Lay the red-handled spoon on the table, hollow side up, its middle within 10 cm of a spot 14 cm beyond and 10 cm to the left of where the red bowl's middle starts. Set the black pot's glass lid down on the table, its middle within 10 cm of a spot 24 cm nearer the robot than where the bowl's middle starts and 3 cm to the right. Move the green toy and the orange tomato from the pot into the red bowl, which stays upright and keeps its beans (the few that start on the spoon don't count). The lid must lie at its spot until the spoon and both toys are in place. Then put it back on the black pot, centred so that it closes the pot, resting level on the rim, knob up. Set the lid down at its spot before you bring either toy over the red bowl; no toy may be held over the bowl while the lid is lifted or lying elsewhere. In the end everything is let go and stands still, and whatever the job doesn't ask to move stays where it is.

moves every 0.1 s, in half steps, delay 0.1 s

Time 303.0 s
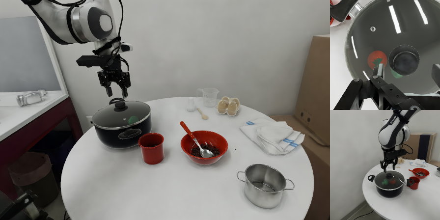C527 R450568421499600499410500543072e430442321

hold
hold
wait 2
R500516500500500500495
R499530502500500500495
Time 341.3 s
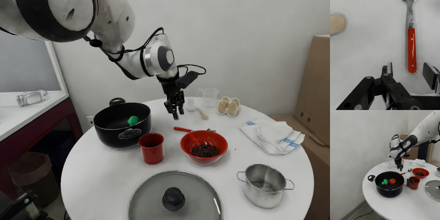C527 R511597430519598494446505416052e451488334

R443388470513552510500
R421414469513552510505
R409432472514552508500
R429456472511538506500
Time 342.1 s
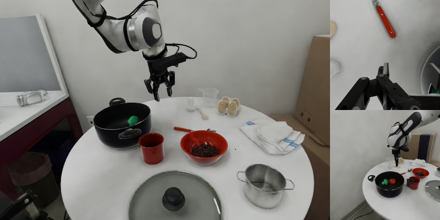C527 R494577431509600500416508446059e447464329

R406488485513536500505
R410486483514536501500
R410488483514538501500
R409488482514540501500
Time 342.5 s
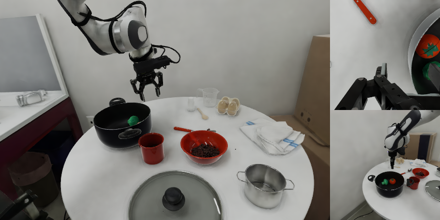C527 R478577434507600505408508463064e441459329

R417490481513538500500
R416498485514540501505
R417508488516544502505
R439508485513536500500
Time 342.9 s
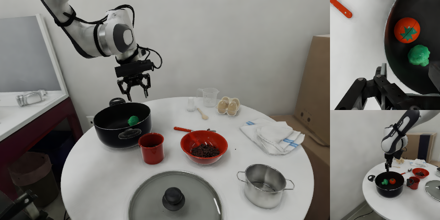C527 R466578435506599509403508478067e437455329

R450524488514540501500
R457536491516544502500
R473528490513536500500
R482540494513534500505
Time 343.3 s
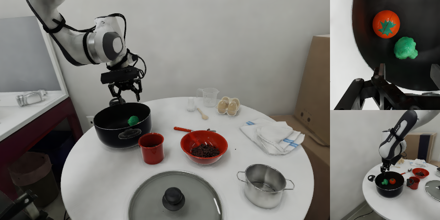C527 R457582436506599514400507496069e432455331

R491546498513530500505
R496550502513530500500
R499548502512526501500
R501534498510520500500
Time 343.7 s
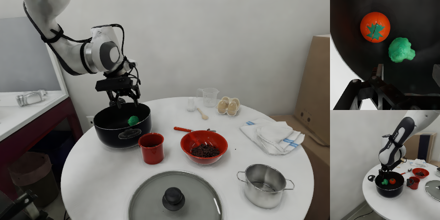C527 R454589437507598517401506510074e430458333

R504526501508516499500
R508518503508514499500
R508516503507514498500
R506518505507514498500
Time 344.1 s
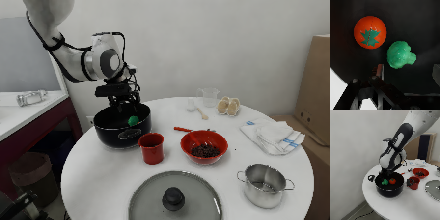C527 R454593437507598518402504517074e429461335

R508520506507514498500
R507520508508512499500
R508518506508512499500
R508512503507508498500
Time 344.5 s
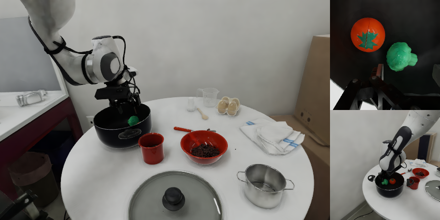C527 R454596438508598519402504521074e429462336

R508506503505506496500
R506502502505506496500
R506498502505506496500
R506498502505506496500
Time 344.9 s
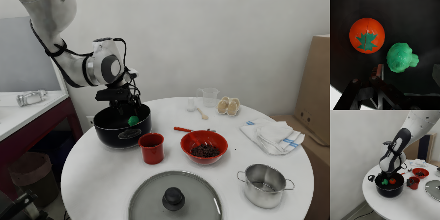C527 R454597438508598519402503522074e429464336

R506500499505504496500
R504500498
R502502494
R500502493
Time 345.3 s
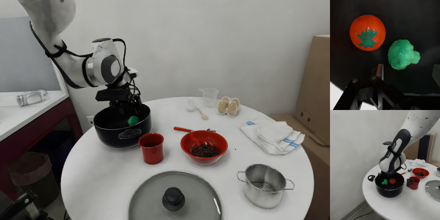C527 R455597439509597521403504524074e428464337

R499500492
R500498493
R499496494
R501494496
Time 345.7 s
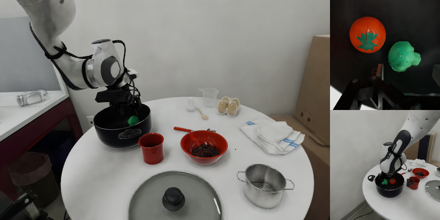C527 R455598439510597522403504524074e428464337

R500494497
R500494497
R500494497
R500494497
R500496497
hold
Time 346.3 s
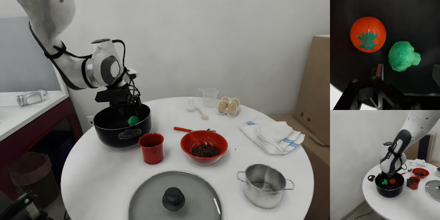C527 R455597438510597522403505524074e428464337

hold
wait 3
R502520507
R503540512
R505558516
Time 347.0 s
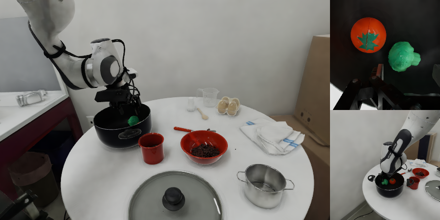C527 R455597438510597521403505524074e428464337

R506568522
R509568529502500501500
R509558532
R509550534
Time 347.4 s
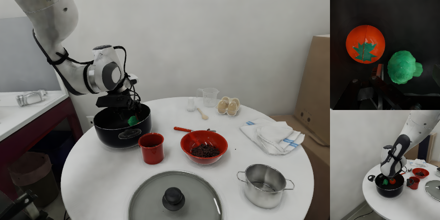C527 R455604437509598520403505524074e428468338

R511542533
R509536532
R510534530
R509534529
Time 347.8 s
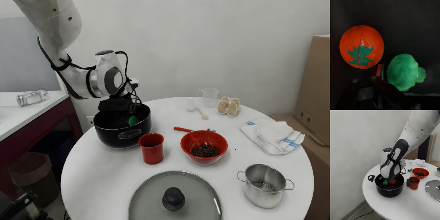C527 R455608439509598520403505524074e429472340

R508532526
R508526523
R506520519
R507516518
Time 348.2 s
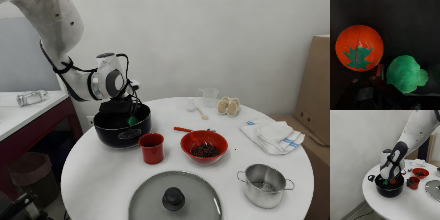C527 R455611439510598520403505524074e429474340

R507514518
R507514518
R507514518
R507514518
R505514516
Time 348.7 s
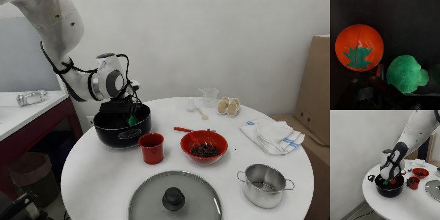C527 R456611440510597520403505524074e429475341

R503512512503500502460
R498506509503500502460
R498502506500500503460
R496498502500500503460
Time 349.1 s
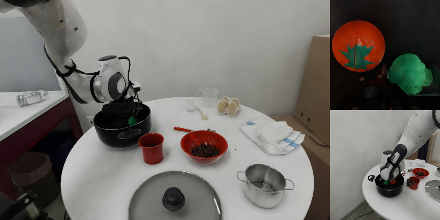C527 R456613442509597522403504524058e430478341

R496498499499500502460
R496498495499500502460
R498498496497500500460
R499498494
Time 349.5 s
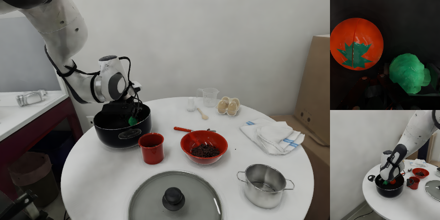C527 R456613442509597522403503525058e430478341

R499498494
R499498494
R499498494
R499498494
R500498497
R500498497
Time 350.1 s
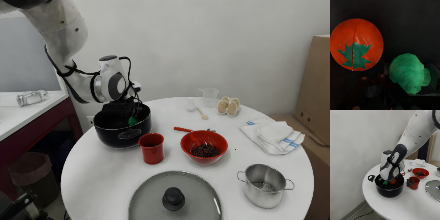C527 R456613442509597522403503525058e430478341

R500498497
R500498497
hold
hold
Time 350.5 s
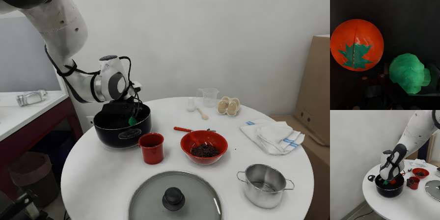C527 R456613442509597521403503525058e430477341

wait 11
R496476492
R494452488
R491410478502504501490
R488376469500508500490
R488352456500512500490
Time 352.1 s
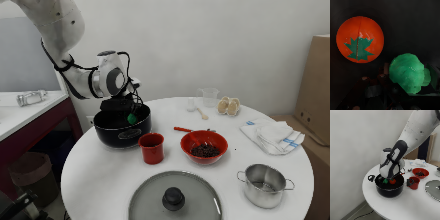C527 R456606441509597522403503525057e429472339

R489340444500516500490
R510346430499520502490
R532358417497522500490
R556398414497520500490
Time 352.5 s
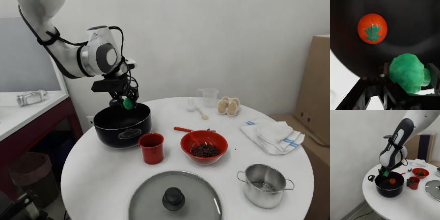C527 R456584437511597522405504531057e426455332

R568434418499518502490
R572462426500516503490
R554484448500512503490
R557494457502508501490
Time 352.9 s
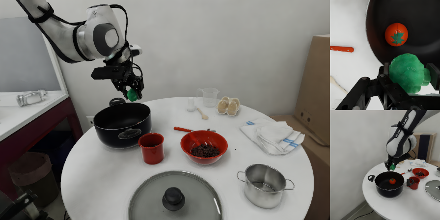C527 R468572424513597519409504541057e428443323

R562498464502506501490
R573498462503506500490
R562498474
R567496473506504499490
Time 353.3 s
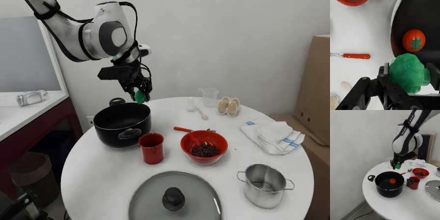C527 R476572418513598517410504544057e430441320

R570496472506504499490
R580496469506506499490
R565496479506504499490
R568496478506504499490
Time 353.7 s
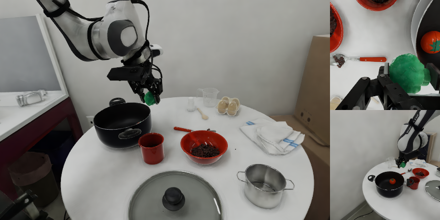C527 R486572411513598516412504548057e434441318

R569498477507504498490
R579498471507506498490
R565498479507504498490
R571496478507504498490
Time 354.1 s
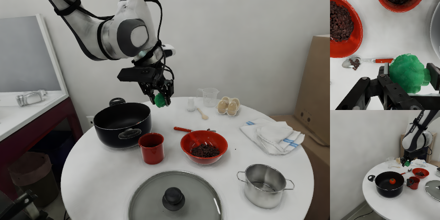C527 R496572405514598515414504551057e438441316

R574496478507504498490
R582496473507504498490
R570496482507504498490
R575498483507504498490
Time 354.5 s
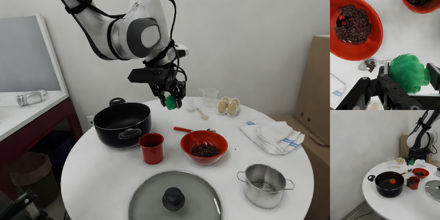C527 R506572399514598515416504554057e441441314

R577498483507504498490
R587498483507506498490
R574500490507504498490
R577514490507506498490
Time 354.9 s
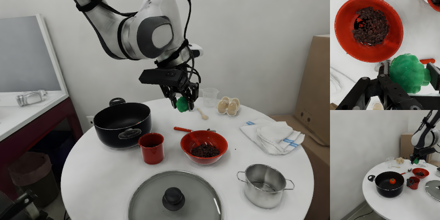C527 R515572392515598514418504557057e445441312

R579528491507506498490
R586542489506508499490
R574540498507506498490
R568558506505506496490
